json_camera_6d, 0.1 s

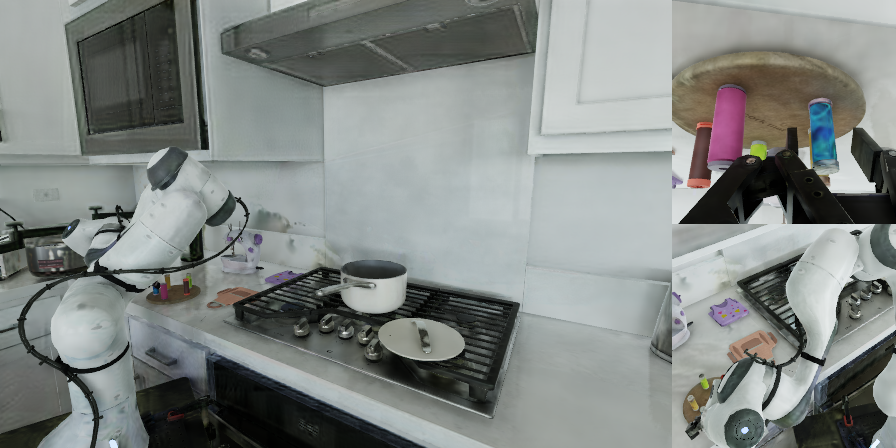R -661 220 1232, 30 61 73, -90 -6 42, 42. Camera 465, -1 -99 -17
{"arm": {"position": [-0.661, 0.220, 1.232], "rotation": [-0.302, 0.788, -0.537, -0.905, -0.060, 0.421], "gripper": 0.042}}

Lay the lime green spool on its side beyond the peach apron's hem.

{"arm": {"position": [-0.664, 0.202, 1.216], "rotation": [-0.288, 0.788, -0.544, -0.913, -0.056, 0.403], "gripper": 0.042}}
